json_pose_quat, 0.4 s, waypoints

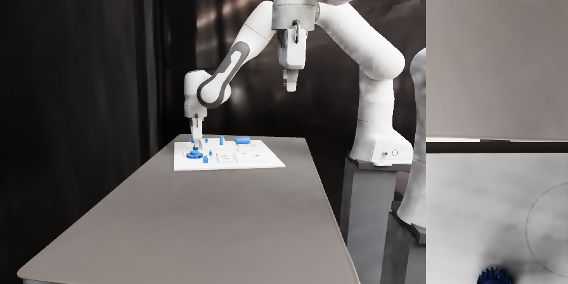R 650 -309 33, -1 0 -100, 24 -97 0, 15. L 331 255 315, 1 -2 -100, 3 -100 2, 78. Camera 381 1052 374, 14 -96 -23, -99 -15 0
{"right": {"position": [0.650, -0.309, 0.033], "rotation": [0.001, -0.992, -0.123, 0.004], "gripper": 0.015}, "left": {"position": [0.331, 0.255, 0.315], "rotation": [0.008, 1.000, 0.014, 0.005], "gripper": 0.078}}

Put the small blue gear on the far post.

{"right": {"gripper": 0.010}}
